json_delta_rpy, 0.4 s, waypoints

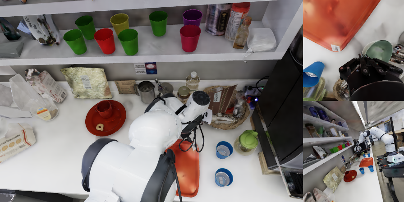R 624 -255 92, 17 12 -98, 81 55 21, 7. Camera 138 -199 1029, 56 12 -82, 7 -99 -11

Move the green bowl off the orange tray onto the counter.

{"arm": {"position": {"x": -0.8, "y": -0.2, "z": -35.2}, "rotation": {"roll": -0.1, "pitch": 0.0, "yaw": 0.0}, "grip": 0.00}}
